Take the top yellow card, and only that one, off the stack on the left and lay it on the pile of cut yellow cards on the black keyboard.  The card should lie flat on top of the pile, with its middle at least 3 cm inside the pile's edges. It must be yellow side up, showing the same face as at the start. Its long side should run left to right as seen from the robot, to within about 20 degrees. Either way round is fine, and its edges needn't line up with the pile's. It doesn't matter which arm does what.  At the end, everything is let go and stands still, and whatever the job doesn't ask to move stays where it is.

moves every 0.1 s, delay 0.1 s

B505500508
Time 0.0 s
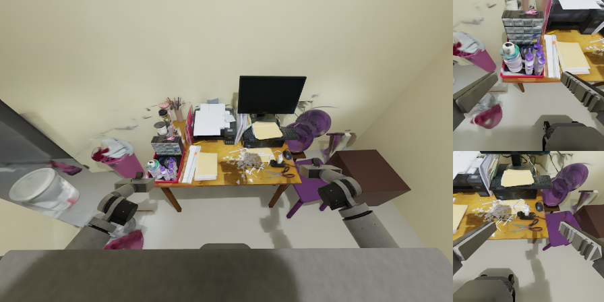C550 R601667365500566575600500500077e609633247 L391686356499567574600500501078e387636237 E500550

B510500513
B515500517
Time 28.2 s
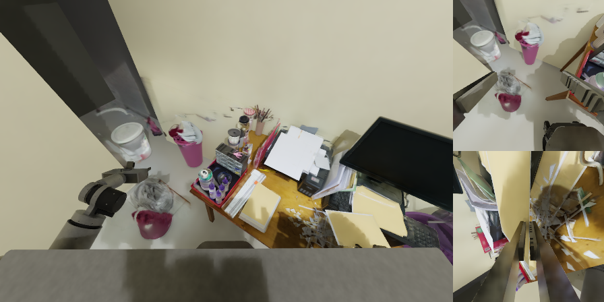C550 R640682276511569571490572432004e607600171 L396663358499567574600500501078e389633243 E500550

R551500513501516500495
R550503522500511500495
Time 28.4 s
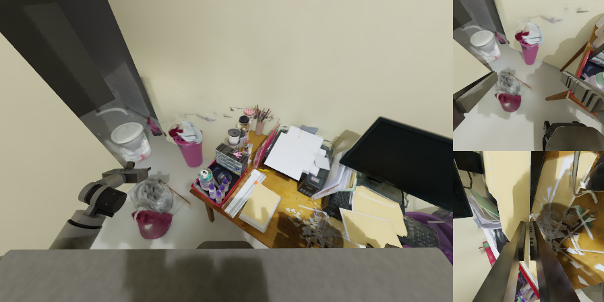C550 R653682278522569569478573435004e605607176 L396663358499567574600500501078e389633243 E500550

R546505532500509500496
R541507539501508499496
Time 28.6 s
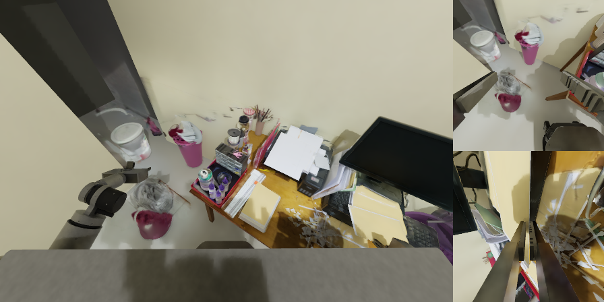C550 R661682282526569568474572436004e607612181 L396663358499567574600500501078e389633243 E500550

R536509541501508499496
R533510539500508500496
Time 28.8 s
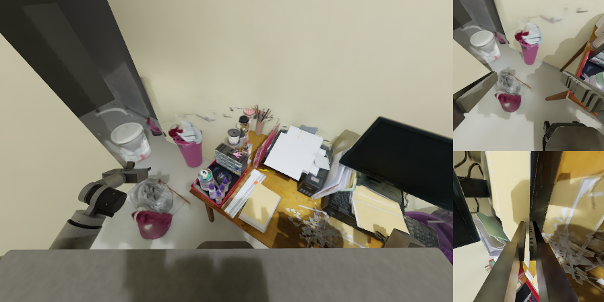C550 R669685291530569567471573438004e609620190 L396663358499567574600500501078e389633243 E500550

R521509526500504500496
R510508514
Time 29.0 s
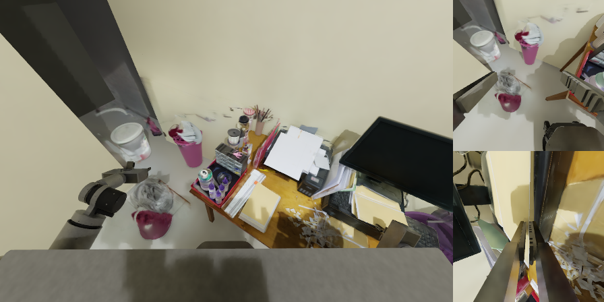C550 R675687299533569565468573439004e612625199 L396663358499567574600500501078e389633243 E500550

R505510507
R504512505
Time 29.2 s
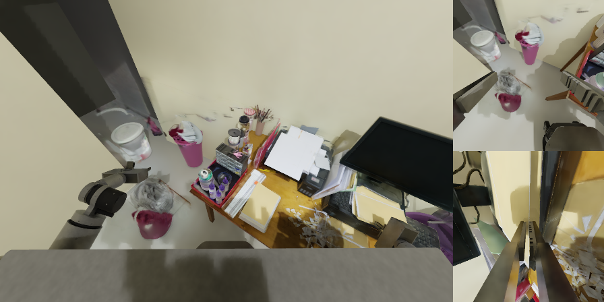C550 R676689300533568565468573440004e613626202 L396663358499567574600500501078e389633243 E500550

R502507502
R501502500
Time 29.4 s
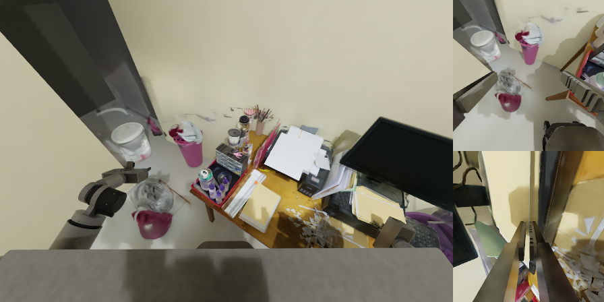C550 R677691301533568565468573440004e613627203 L396663358499567574600500501078e389633243 E500550

hold
hold
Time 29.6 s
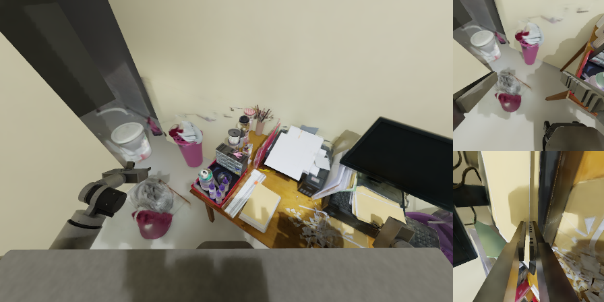C550 R677691301533568565468573440004e613627203 L396663358499567574600500501078e389633243 E500550

R500499499500500500514
R500499498500500500512
R498499495
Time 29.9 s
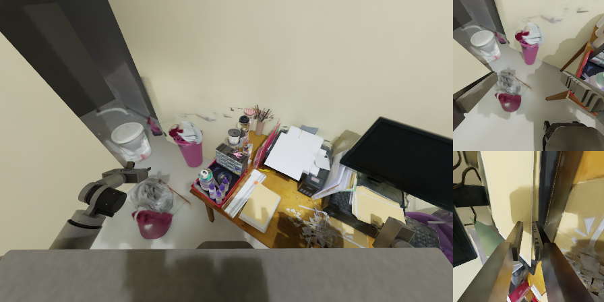C550 R677691301533569565468573439017e613627202 L396663358499567574600500501078e389633243 E500550

R496498492
R494494487
